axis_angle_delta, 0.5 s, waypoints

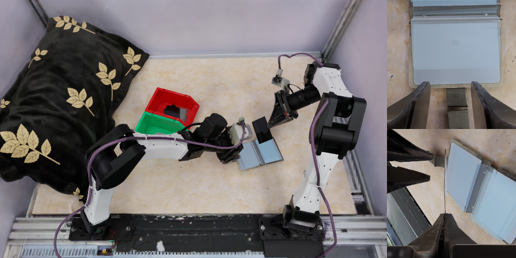R 329 -264 120, -5 78 -62, 32 -58 -75, 0. L 256 -149 55, 19 -80 -57, -97 -25 3, 36. Camera -161 -34 953, 49 4 -87, 0 -100 -4

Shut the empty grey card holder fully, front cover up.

right position: 3.3 7.1 2.7; rotation: -0.52 -0.86 0.01 12.7; gripper: 0.0
left position: -0.8 2.0 -1.1; rotation: 0.98 0.17 0.04 13.9; gripper: 3.6
